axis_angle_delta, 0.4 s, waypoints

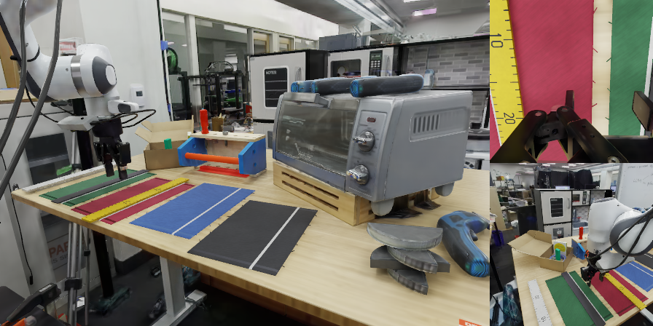R 497 358 47, -1 -3 -100, 7 100 -3, 58. Camera -16 -410 305, 81 52 -28, 53 -85 -5

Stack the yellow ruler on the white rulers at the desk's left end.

position: -1.1 -11.7 -0.3; rotation: 0.70 -0.22 0.68 2.6; gripper: 5.8
